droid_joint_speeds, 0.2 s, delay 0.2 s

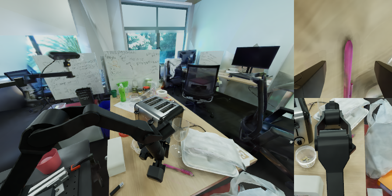R joints -6 131 89 -25 6 -133, 502 -70 39, 37 -14 -92, 77 60 22, 48. Camera 297 -275 523, 45 78 -44, 86 -51 -4

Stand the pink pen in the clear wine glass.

[0.00, 0.04, -0.02, 0.07, -0.03, 0.01, 0.66]
